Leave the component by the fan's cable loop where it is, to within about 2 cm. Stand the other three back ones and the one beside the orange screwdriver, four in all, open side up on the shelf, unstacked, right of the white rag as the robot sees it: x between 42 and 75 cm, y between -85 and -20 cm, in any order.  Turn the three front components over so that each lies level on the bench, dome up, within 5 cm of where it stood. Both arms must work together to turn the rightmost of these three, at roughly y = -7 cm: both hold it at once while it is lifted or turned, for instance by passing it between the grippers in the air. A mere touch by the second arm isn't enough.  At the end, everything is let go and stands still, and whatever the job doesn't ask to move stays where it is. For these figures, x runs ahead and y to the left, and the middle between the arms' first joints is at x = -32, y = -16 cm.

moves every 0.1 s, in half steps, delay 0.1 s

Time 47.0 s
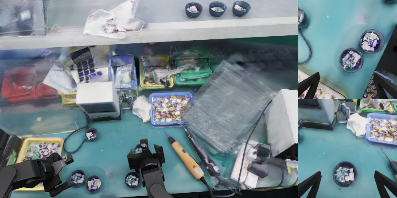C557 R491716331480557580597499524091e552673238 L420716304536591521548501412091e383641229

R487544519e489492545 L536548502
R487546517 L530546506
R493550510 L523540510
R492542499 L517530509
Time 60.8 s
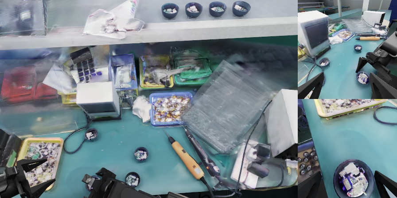C557 R439730296429565527536501593091e540665264 L415687301581526553555500417077e377633214

R499492514
R499494512
R500498506
hold
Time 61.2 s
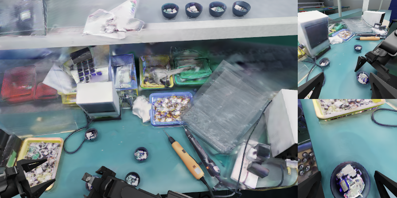C557 R439729298429565527536500593091e540665265 L415687301581526553555500417077e377633214

hold
hold
R500500502500500500460
R500500500500500500460
R500500500500500500470
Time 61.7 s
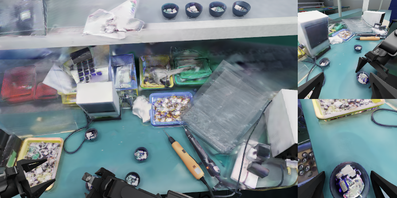C557 R439729298429565528536500593069e540665265 L415687301581526553555500417077e377633214

R500500498498500500487
R500500498498500500487
R500498500500500500487
R500490500498500502490
R500482500496500502490
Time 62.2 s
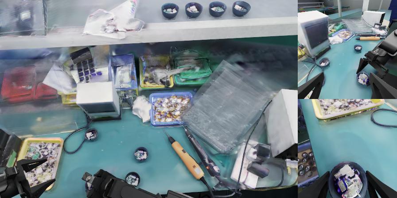C557 R439729298429565528536500593061e540665265 L415687301581526553555500417077e377633214

R504462504491504507490
R502442506487506515490
R515434513480510523490
R529440514472514524490
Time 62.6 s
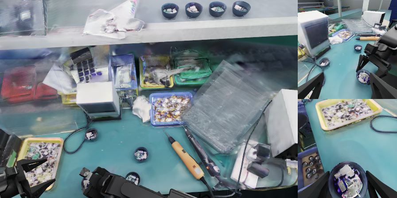C557 R437723298427563524538508592061e542665265 L415687301581526553555500417077e377633214

R541452519466516528490
R543456521464516532490e553508487
R550468531462518530490
R556474532462518530490
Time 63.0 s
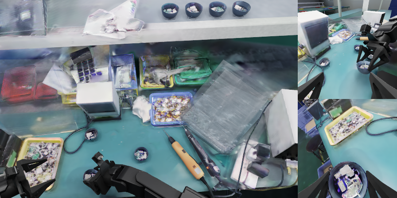C557 R442710302415550516541543580061e551667263 L415687301581526553555500417077e377633214

R556476534460520531490
R558480528458520533490
R558484530458520531490 L510502501
R560490530458518529490 L520502503502500498500
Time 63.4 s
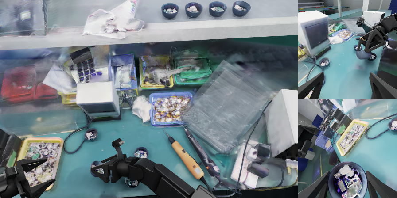C557 R450701309406531515534575557061e557668260 L414687301580526553555500417077e377634214

R560494528456518527490 L552502507507502490515
R560494528456518527490 L579506511509502487515
R556490526460518527490 L615510518511502481508
R556492526460518527490 L633510519513502479500
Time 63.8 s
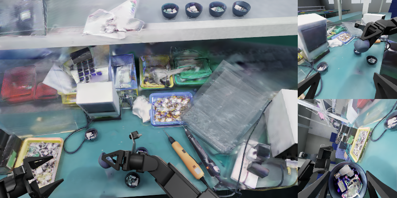C557 R458695315403513518517595527061e559669255 L422687303581520555556501417091e381639214

R549494521464516524490 L641512521513502479500
R541496517473514518490 L641510523511504479500
R528494508483508513490 L628502535511504483500
R520494503489506507490 L615496542509502487500
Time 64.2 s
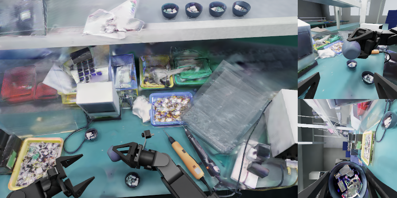C557 R466693320403502526503600503061e560670251 L447692306583507555556500417091e393651216

R514494501496504504490 L593496544507500492500
R510498497 L579498541
R508502497 L560496534
R508502497e512498501 L546496529
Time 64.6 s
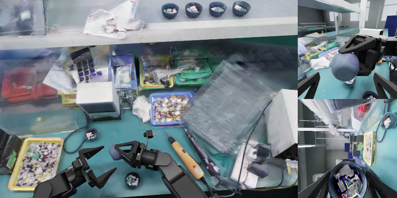C557 R467692320404501528501600500061e561670250 L464691314583501556556500417091e403659221

R508504497e514498503 L531500520
R507504492 L523500514
R508500499 L516500507
R504498500 L512500505
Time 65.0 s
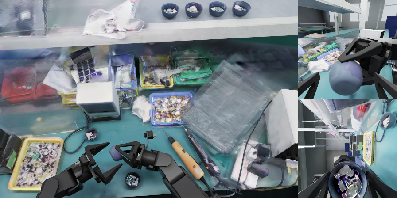C557 R468693320404501528501600500061e562670250 L467691316583500556556500417091e406661224

L512500505
L512500505
L512500505
L508498505
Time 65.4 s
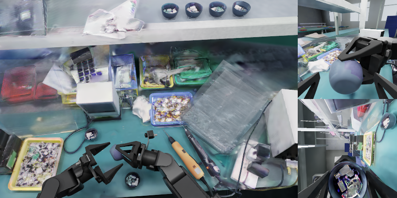C557 R468693320404501528501600500061e562670250 L468691317583501556556500417091e406661224

L504498504
hold
hold
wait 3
L500500500500500500460
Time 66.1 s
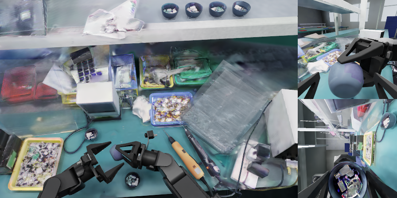C557 R468693320404501528501600500061e562670250 L469691317583500555555500417091e407661225

L500500500500500500460
L500500500500500500470
L500500500500500500489
L500500500500502500489
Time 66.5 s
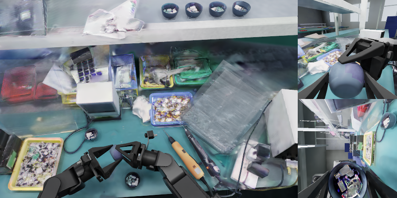C557 R468693320404501528501600500061e562670250 L469691317583500556556500417059e407661225

L500500500500502500489
hold
hold
hold
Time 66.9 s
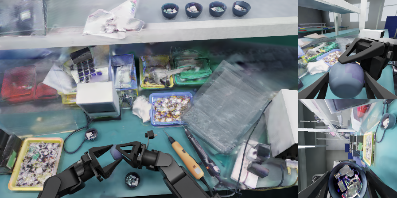C557 R468693320404501529501600500061e562670250 L469691317583500555555500417059e407661225

hold
R500500500500500500522
R500500500500500500522
R500500500498500500517
hold
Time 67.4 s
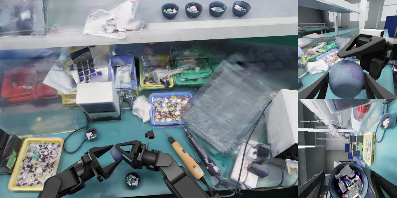C557 R468693320404501528501600500080e562670250 L469691317583501555555501417059e407661225

hold
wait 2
R506500502 L494498496
R510500507 L489500491
R521502513504500496500 L473504482496498504490
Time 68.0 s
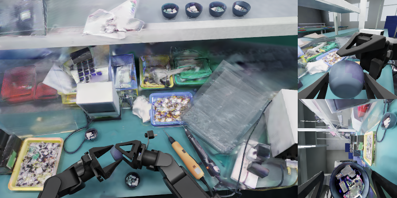C557 R468692320404500528500600500081e562670250 L469691317584501555555500416059e407661225

R529506518509498493500 L460510473493498510490
R538510525515498483500 L454516465487500521490
R540510531522498475500 L454522465480500529490
R538508529530496468500 L462518469480500537490
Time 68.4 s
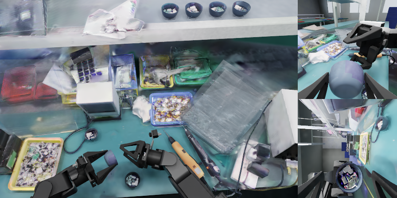C557 R474695321404506527508600505081e567669251 L462695313583515554555499417059e402658221

R531504520537492462500 L468526472473500544490
R523502514539490460500 L476522472471502546490
R523504514541490459500 L478522476473502546490
R521504513541490457500 L477520478475502544490
